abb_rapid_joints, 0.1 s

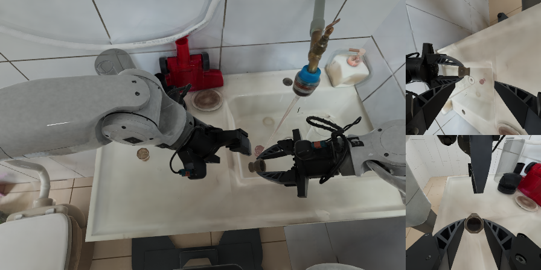R joints -69 34 52 -130 76 -8 51, 267 -181 111, 14 80 -58, 99 -17 0, 34. L joints 143 56 -156 -118 -19 -22 -33, 288 -105 140, -6 -65 -76, 10 75 -65, 90. Camera 109 -27 629, 44 -3 -90, -7 -100 0
T_ROB_R: MoveAbsJ [-68.5,33.6,51.6,-129.6,75.9,-8.2,51.3], vmax, fine, tool0;
T_ROB_R: g_MoveTo 33.8;
T_ROB_L: MoveAbsJ [142.8,56.4,-155.8,-117.8,-19.1,-21.6,-32.8], vmax, fine, tool0;
T_ROB_L: g_MoveTo 89.8;

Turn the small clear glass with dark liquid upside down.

T_ROB_R: g_MoveTo 27.3;
T_ROB_L: MoveAbsJ [142.2,63.3,-154.7,-115.2,-20.3,-22.1,-28.0], vmax, fine, tool0;
